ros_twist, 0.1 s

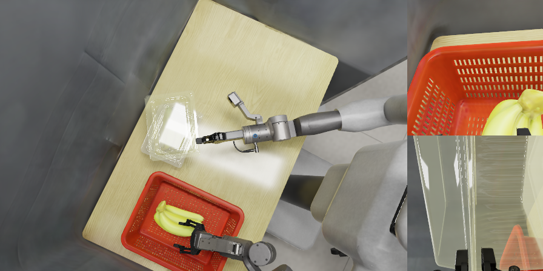R 441 43 181, 81 59 -3, -2 -1 -100, 11. L 358 321 170, 85 31 -43, 26 -95 -17, 57. Camera 390 119 1104, 5 -11 -99, -89 -46 1

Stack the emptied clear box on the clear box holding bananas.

right_twist: {linear: {x: 0.005, y: 0.027, z: -0.018}, angular: {x: 0.00, y: 0.00, z: 0.00}}
right_gripper: {position: 0.000}
left_twist: {linear: {x: 0.000, y: 0.000, z: 0.000}, angular: {x: 0.00, y: 0.00, z: 0.00}}
left_gripper: {position: 0.058}
